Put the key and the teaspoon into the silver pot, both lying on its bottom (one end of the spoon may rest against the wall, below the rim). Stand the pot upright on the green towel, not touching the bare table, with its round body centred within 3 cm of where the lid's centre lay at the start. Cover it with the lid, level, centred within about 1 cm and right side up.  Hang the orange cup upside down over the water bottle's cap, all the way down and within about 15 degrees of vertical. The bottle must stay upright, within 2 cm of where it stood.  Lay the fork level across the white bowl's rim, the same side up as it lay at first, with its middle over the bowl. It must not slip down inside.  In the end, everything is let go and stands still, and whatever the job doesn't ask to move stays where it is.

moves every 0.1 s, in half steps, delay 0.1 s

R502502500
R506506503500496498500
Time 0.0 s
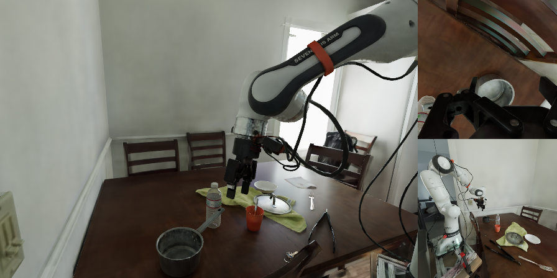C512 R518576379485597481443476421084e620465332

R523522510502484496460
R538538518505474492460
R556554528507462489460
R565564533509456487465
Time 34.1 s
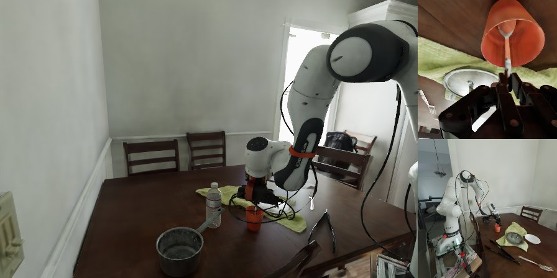C512 R554619456518587547406501534012e581479360

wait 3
R498494500
R498488500
R498454500
R500420500
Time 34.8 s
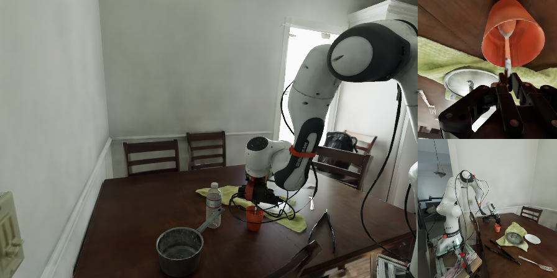C512 R554618456518587547406501534012e582478360

R498378498
R499350494
R477364472493500505490
R456390453489500507490
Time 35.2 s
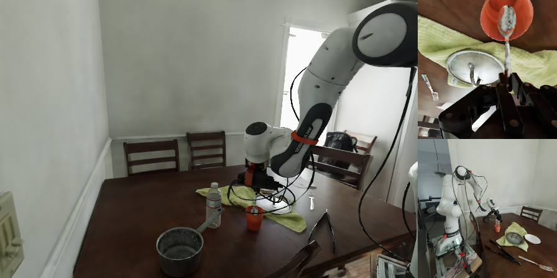C512 R553603458519586547406501535012e592473356

R436440437483500508490
R424480434481500508490
R420506438481500506490
R419516448483500504490
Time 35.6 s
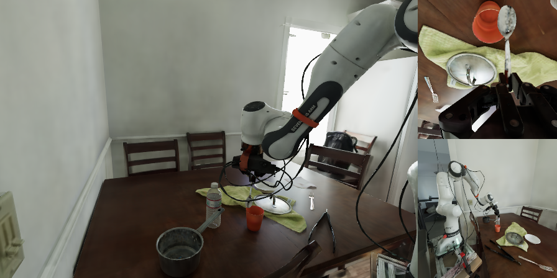C512 R544591449514591540406499535012e602468350

R416516455484500502490
R413512465486500503490
R410514471486500503490
R408516473486502503490
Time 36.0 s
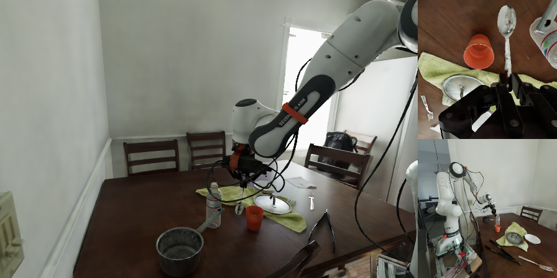C512 R533592437509595530406499534012e600468349

R408520473486502501490
R406522474486502501490
R406524474486502501490
R404526474486502501490
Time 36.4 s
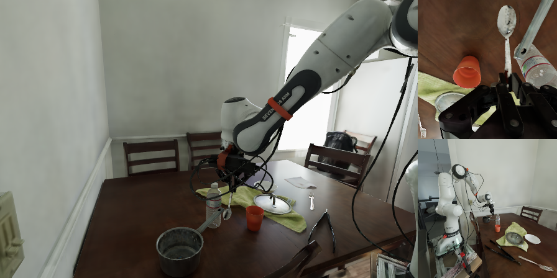C512 R521593429506598520406499533012e595470349

R404528474486502503490
R404528474486502503490
R406530474486502503490
R406532474486502501490
